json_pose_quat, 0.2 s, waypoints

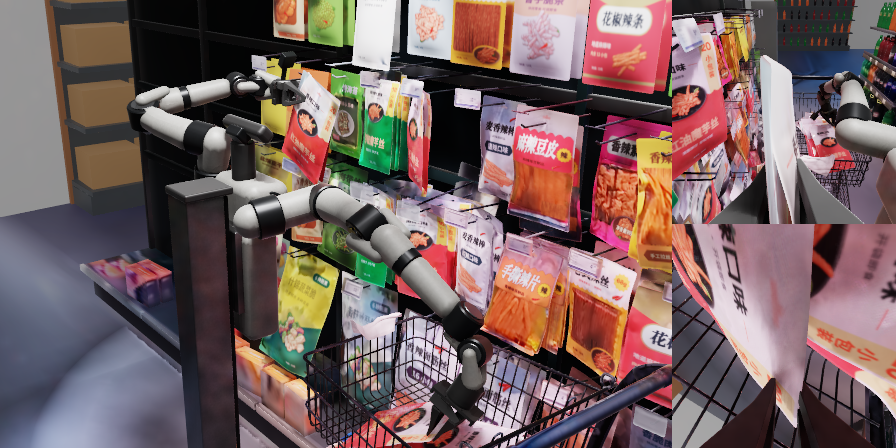R 38 -686 865, -39 31 -87, 24 -87 -42, 13. L 302 120 1375, 3 -100 -6, -100 -3 0, 14. Base. Camera -882 -1586 1768, 57 75 -34, 80 -60 0
{"right": {"position": [0.038, -0.686, 0.865], "rotation": [0.193, -0.953, -0.163, 0.170], "gripper": 0.013}, "left": {"position": [0.302, 0.120, 1.375], "rotation": [0.478, 0.523, -0.508, 0.490], "gripper": 0.014}, "base": [0.000, 0.000, 0.000]}

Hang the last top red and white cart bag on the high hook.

{"right": {"position": [0.036, -0.672, 0.885], "rotation": [0.184, -0.953, -0.169, 0.171], "gripper": 0.000}, "left": {"position": [0.302, 0.120, 1.376], "rotation": [0.481, 0.520, -0.508, 0.490], "gripper": 0.000}}
